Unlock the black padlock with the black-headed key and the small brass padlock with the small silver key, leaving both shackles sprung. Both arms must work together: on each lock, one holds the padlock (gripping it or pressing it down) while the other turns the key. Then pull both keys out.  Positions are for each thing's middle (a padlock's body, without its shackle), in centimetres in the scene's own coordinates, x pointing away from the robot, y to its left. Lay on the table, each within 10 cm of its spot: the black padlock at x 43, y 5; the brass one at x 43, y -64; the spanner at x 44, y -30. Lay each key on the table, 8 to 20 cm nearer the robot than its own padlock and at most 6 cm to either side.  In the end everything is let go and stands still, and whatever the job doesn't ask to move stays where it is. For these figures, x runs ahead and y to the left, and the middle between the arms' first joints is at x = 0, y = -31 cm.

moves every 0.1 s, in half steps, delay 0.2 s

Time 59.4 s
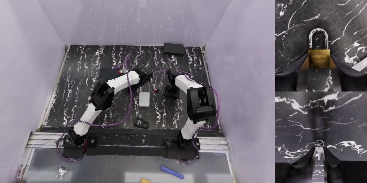C563 R564731356499600503517498598014 L486731375454580538565501576036

R524508483 L487490522518502514490
R516504484 L486490520516502514490
R512502484 L488490518514502512490
R508500485 L490490515511502509490
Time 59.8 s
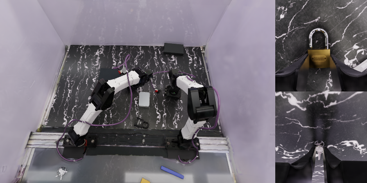C563 R566732355499600502518498598014 L485731376452578540565501576036

R508500483 L493490511509502507490
R508500483 L497490506506502503490
R508500483 L500492502
R508500485 L502494500
